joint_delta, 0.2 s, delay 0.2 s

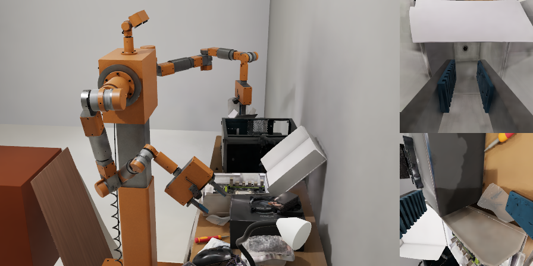R joints 94 -106 -47 -135 20 90 49, 381 -399 103, 77 -1 -64, -64 1 -77, 88. L joints -3 41 1 -89 88 -92 -57, 467 423 172, 0 1 -100, -28 96 1, 23. Camera 473 -1775 862, -10 93 -34, 99 10 0

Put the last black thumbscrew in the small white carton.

L476500493500486476499499
